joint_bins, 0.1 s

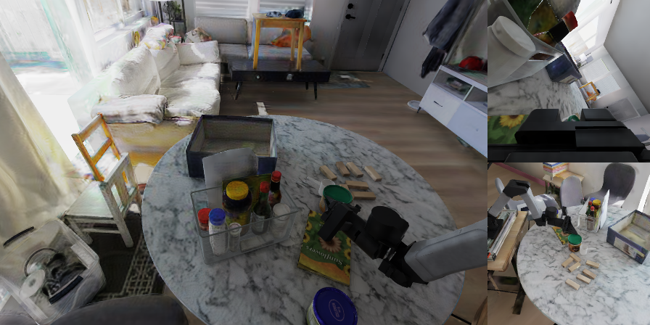R joints 1 133 62 66 12 -57, 569 -60 74, 98 -19 -8, -4 -54 84, 7. Camera 370 455 587, 59 -51 -62, -63 -78 5

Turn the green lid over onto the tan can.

128 129 128 129 128 129 7
